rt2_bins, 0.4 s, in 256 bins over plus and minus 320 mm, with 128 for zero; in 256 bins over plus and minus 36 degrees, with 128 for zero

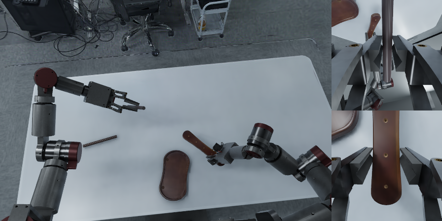R 315 -166 86, 25 23 -94, 71 -71 1, 39. L 488 164 315, -13 -82 -56, 88 -36 31, 14. Camera 33 55 1239, 42 -2 -91, -9 -100 -2

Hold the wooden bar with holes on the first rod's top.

0 137 150 139 139 98 181 255 128 128 128 128 128 128 255
